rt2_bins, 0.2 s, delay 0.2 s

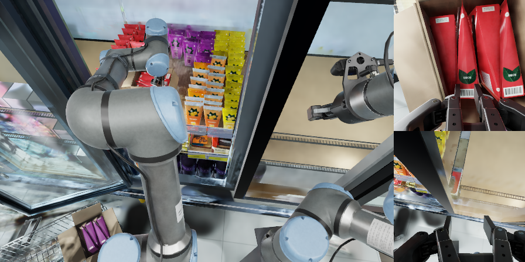R 261 -312 419, 47 -2 -88, -1 -100 2, 48. L 695 151 147, 12 10 -99, 91 -41 7, 22. Camera -102 40 928, 56 -3 -83, -8 -100 -2

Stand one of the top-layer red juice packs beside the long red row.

0 128 128 128 128 128 128 114 129 128 128 128 128 128 192
